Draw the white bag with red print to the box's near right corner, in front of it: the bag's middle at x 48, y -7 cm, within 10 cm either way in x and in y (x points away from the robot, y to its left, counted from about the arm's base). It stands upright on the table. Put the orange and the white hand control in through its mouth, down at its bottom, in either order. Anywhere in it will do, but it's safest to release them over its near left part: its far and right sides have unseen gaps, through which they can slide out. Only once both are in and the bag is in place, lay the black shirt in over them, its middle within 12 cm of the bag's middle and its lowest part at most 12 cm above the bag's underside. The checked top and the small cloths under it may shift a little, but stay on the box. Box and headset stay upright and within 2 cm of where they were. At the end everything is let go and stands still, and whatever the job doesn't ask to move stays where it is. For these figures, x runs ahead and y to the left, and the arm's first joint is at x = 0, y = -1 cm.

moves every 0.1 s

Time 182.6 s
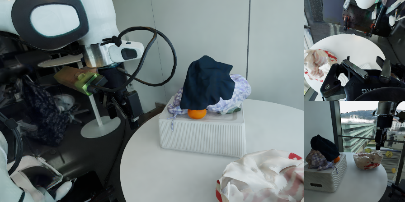C523 R470562356498600508430493571088e371478286

R512508494500496500474
R523515489500491500474
R529519486499490500476
R536523482499488501486
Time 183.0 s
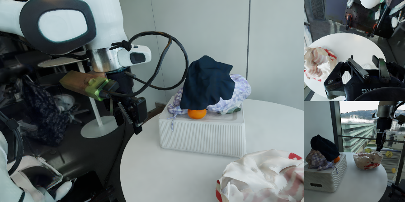C523 R474565354497600508425493566064e374476288

R540525481498487501495
R542523481498486500500
R545522480498486500500
R547522480498485500500
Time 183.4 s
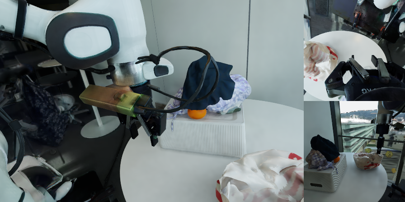C523 R483573349495600507417492555061e384471292

R546521480498485500500
R547522479498485500500
R547523480498485500500
R546522481497485500500
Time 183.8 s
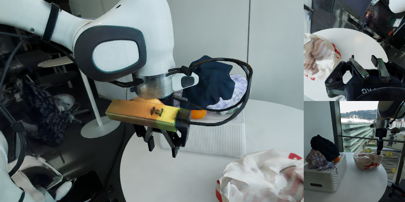C523 R494579343494600507410492543061e395467297

R546523481497485500500
R547523481497485500500
R546522482497485500500
R547523482498485500500
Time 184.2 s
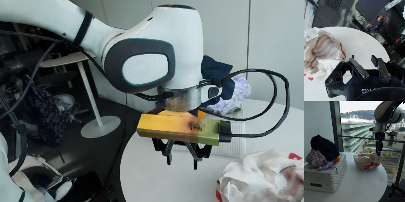C523 R505586337493600504405492531061e408465304

R546523484498485501500
R544522486499486501500
R535516491499490500500
R531514493500491500500
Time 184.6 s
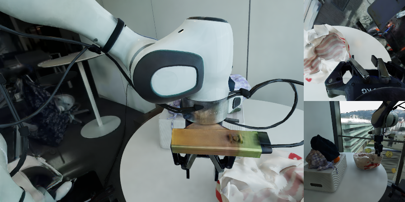C523 R514593332491600501402491519061e419465310

R527511494500492500500
R526509494501493500500
R524508495501494499500
R521507496501495499500
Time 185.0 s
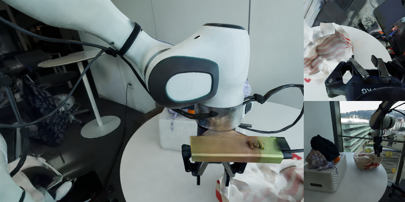C523 R519596329490600500401490512061e425467315

R519506497501495499500
R517505497501496499500
R516504497501496499500
R516503496501497499500
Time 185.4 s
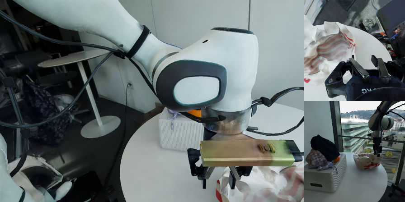C523 R522598329490599499401490508061e429468317

R515503497501497499500
R513501497
R511500498
R509499499
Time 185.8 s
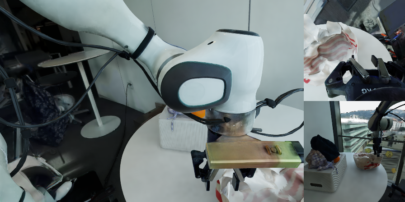C523 R524599328490599499401490507061e430468318

R508499499
R507499499
R506499499
R504499499
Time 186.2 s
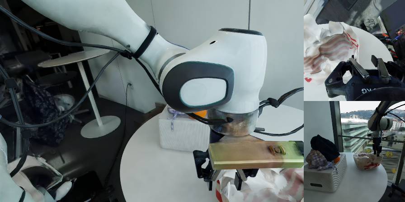C523 R525598328491600500401491506061e431468318

R502500500
hold
hold
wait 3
R501513498
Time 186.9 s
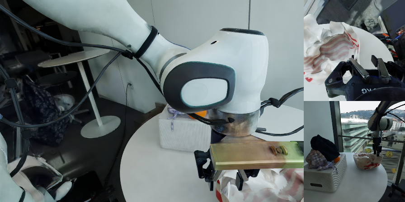C523 R526598328491600500401491506061e432469319

R502523497
R502530495500499500500
R500531495
R498528497
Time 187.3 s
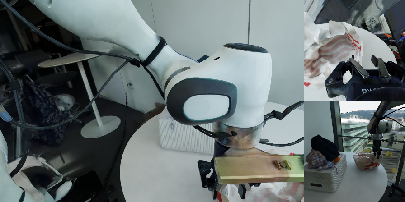C523 R527606326491600500401491506061e436470322

R497523499
R497518501
R496514502
R496512502
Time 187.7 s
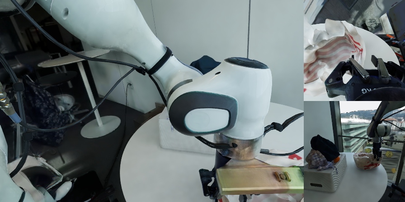C523 R527611326491600500401491506061e440472324

R496511502
R496511502
R496510502
R496508502500499500460
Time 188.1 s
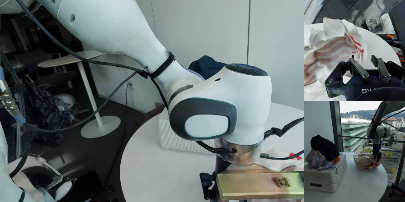C523 R527614326491600500401491505060e441473326

R496505502500499500460
R496502503500499500460
R496501503501500500460
R496500503501500500460
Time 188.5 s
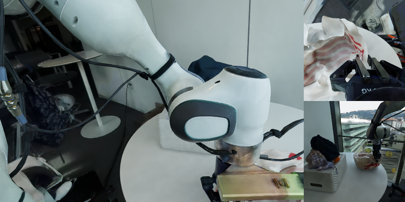C523 R527615326491600499401491505027e442474326

R496500502501500500468
R496500501500500500477
R497499501500500500486
R498499501500500500495
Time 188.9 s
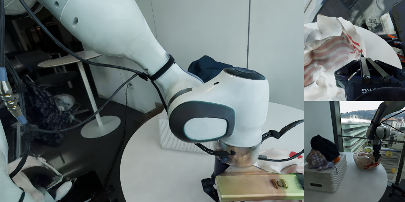C523 R527615326491600499401491505003e442474326

R498498501
R498498500
R498498500
R499498500
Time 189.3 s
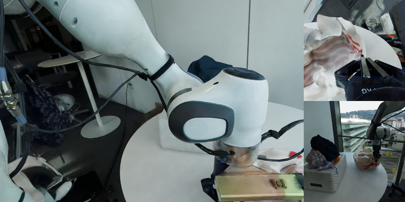C523 R526615326491600500401491505003e442474326

R499498500
hold
hold
hold
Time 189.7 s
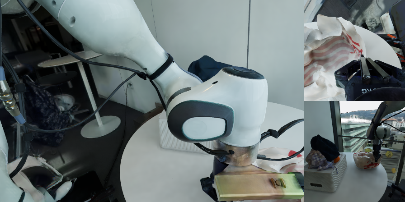C523 R526615326491600500401491505003e441473325

hold
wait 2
R493498506500503500497
R486495512500506500497
R476495522500509500497
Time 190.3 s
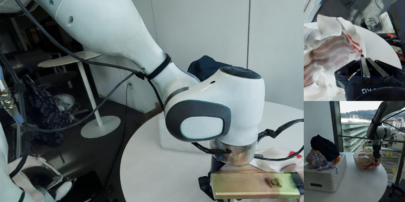C523 R524615328491600500401491508003e440473325

R469495530500511500497
R468496530500511500497
R466497531500512499497
R465498531500513499497
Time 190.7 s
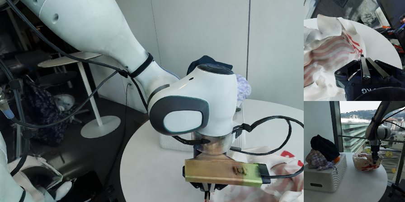C523 R516614337490600501402490519003e435470324

R466498529500513499497
R464498531500513499497
R464498531500514499497
R465498530501513500497
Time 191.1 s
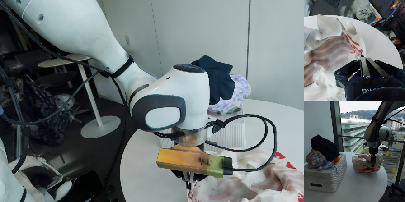C523 R505614346491600502406491532003e429468322

R465498531501513500497
R466498530501514500497
R468498528500513499497
R476499520500510499497
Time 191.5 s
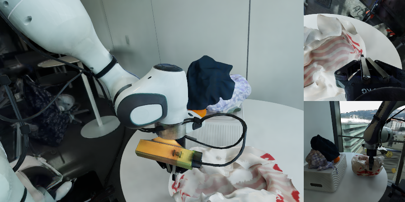C523 R496614356491600503410491543003e424467320

R480500517500508500497
R483501514500508500497
R485501514500507500497
R486502513500507500497
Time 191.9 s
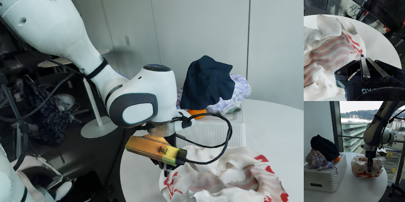C523 R490614360492600504413491549003e422466320

R488502512500506500497
R490501510500505500497
R491501509500504500497
R492501509500504500497
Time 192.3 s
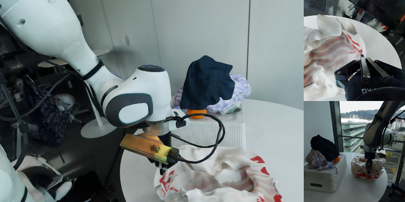C523 R488614363492600504415491552003e421466320

R492501509500504500497
R492501508500504500497
R494501506501503500540
R497500504501502500540
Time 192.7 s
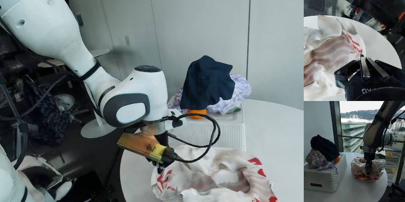C523 R486615364493600504416492554009e421466320

R498500503501502501540
R499500503500502501536
R499500503500502501527
R499500503500501501519
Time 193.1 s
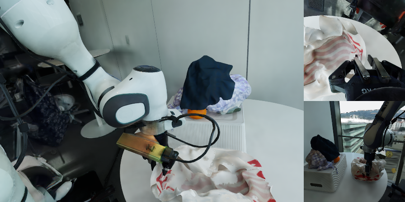C523 R486615364493600504417492555043e421466320

R499500503500501501510
R499500502
hold
hold
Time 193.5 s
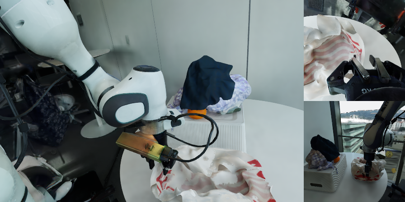C523 R485615365493600504417492555050e421466320

hold
hold
hold
hold
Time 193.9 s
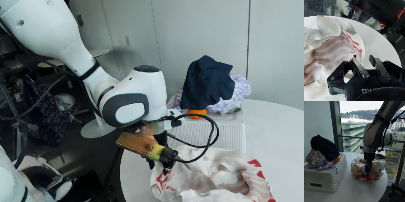C523 R485615365492600504417491556050e421466320

hold
hold
hold
hold
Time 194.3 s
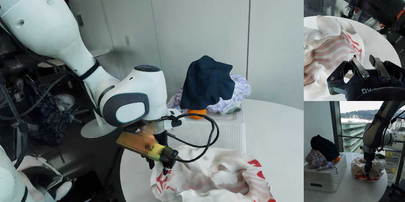C523 R485614365492600504417491556050e421466319

hold
hold
R501480500
R501458500
R488445506497498500520
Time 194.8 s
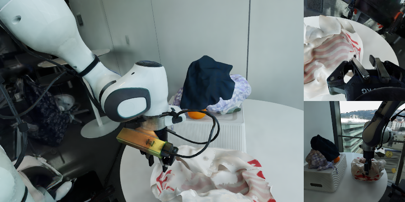C523 R485610366490599504417489555051e418465317

R475438510495498500520
R463457513492498500518
R458478515490498500509
R457497515489498500500
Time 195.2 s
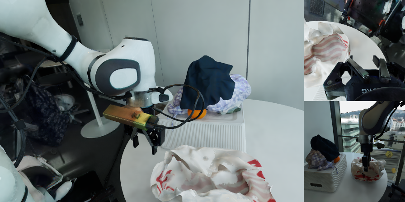C523 R475597372486599498416489553070e409465309

R469506510490498499500
R470510509490498499500
R469512510489498500500
R464513513488497500500
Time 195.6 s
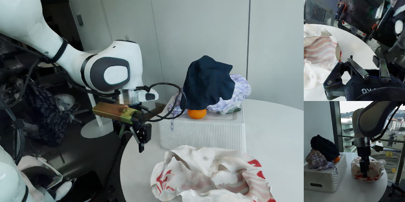C523 R464598376484598490414491551070e408464311

R473511511490498500500
R473511513490498500500
R471511515489498500500
R466512519489498501500
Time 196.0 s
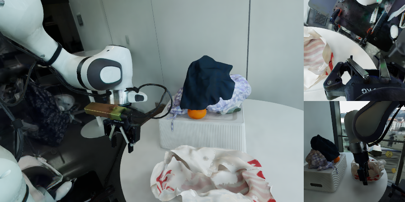C523 R454601380483597480412494548070e409464315

R473510517491499500500
R471511518491499501500
R469511519490499502500
R463512521489499502500
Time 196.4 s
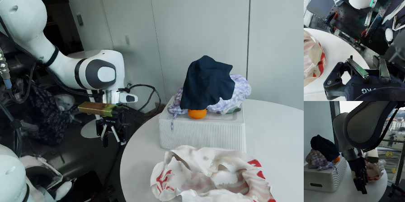C523 R444603385481594472411496545070e411465322

R471511519491499501500
R470512520491499501500
R468513520490499502500
R463513522489499502500
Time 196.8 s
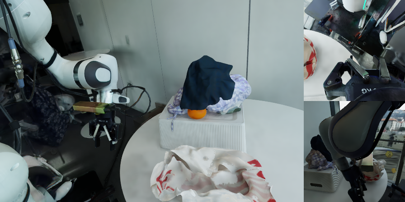C523 R434605391480591464410497543070e413466329

R470512518491500502500
R469512520491499502500
R467513520490499502500
R462513523489499502500
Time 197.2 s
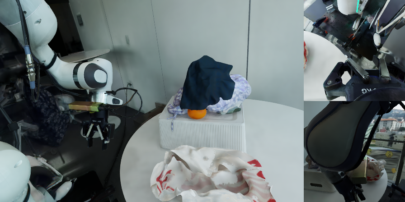C523 R424607396478587456409497540070e415469338

R469512519491500501500
R468513520491499501500
R466513520490499501500
R461513523489499502500
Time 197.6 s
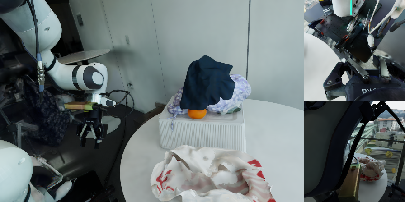C523 R414609401477582448407498538070e416473347

R469512520491500501500
R467516517490499502500
R464519514489499502500
R459521513487498503500
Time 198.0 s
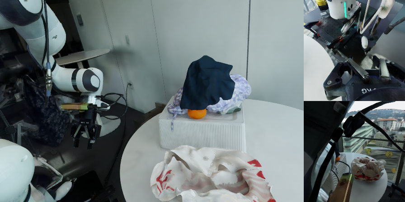C523 R404612405477577440406498535070e416478357

R468518511490499501500
R473523499489499502500
R478527486488499502500
R479529477487499502500
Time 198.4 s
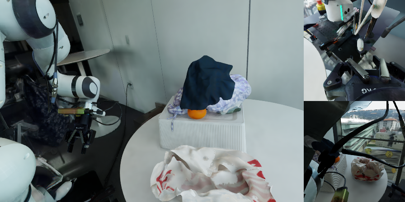C523 R396617404476569432405499531070e416484366

R483525481490499501500
R486522482492499501500
R489518484493500500500
R491516484494500500500
